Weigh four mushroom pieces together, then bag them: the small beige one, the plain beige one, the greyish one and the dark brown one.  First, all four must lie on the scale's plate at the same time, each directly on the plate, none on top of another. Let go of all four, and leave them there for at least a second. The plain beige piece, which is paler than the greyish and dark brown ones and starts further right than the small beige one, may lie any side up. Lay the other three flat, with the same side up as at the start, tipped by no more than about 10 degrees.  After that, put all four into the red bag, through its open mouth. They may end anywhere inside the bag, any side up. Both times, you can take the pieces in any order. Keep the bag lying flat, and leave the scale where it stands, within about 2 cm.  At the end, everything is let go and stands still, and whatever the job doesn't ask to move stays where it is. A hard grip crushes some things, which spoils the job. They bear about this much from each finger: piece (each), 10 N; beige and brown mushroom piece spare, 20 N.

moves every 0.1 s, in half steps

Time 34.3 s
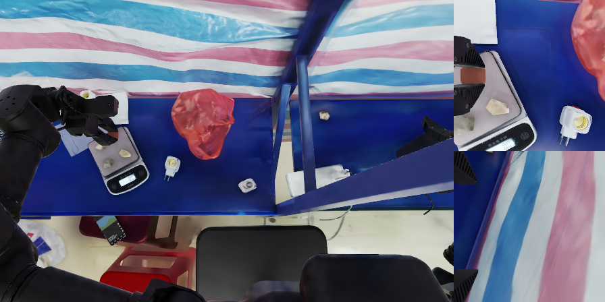C577 R647701330467558575592502539108e630687210 L412719313513599501504500400022e410623237

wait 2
L528490510
L555484519
L598478535500500498500
L622480543
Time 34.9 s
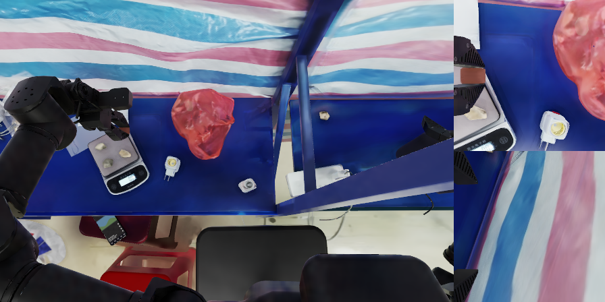C577 R647701330467558575592502539108e630687210 L424717317514599500506499400022e412621241

L636486547
L638494548
L636500545
L636502543500500500500
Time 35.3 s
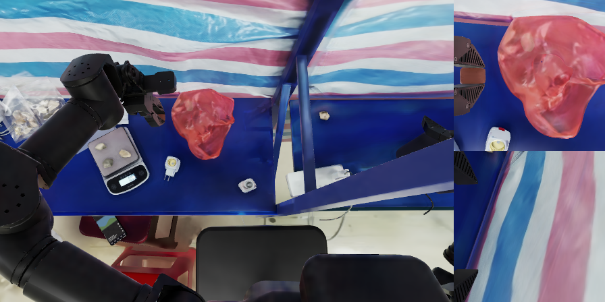C577 R647701330467558575592502539108e630687210 L451715327514599501506500400022e420619253

L634506543
L634512543
L596546533
L559576523
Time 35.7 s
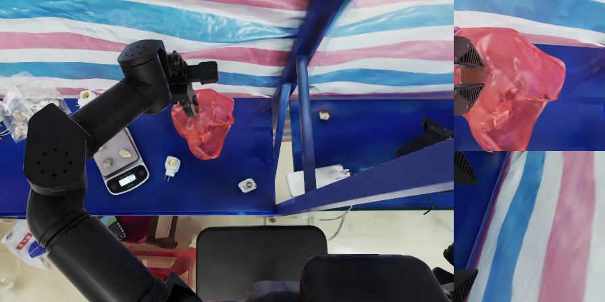C577 R647701330467558575592502539108e630687210 L474721335514599501505501400022e432620265

L520588505498496502500
L508578500
L500558500
L500544500
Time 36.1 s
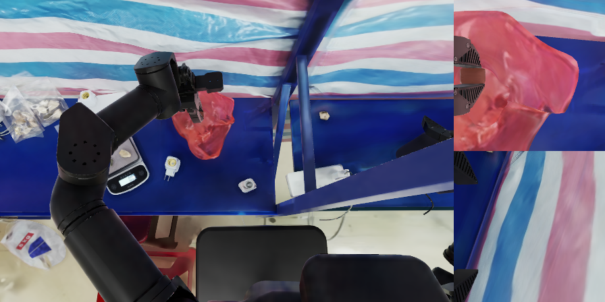C577 R647701330467558575592502539108e630687210 L476735335513599500507499400022e437628269

L500522502500500498505
L500508502502500500505
hold
hold
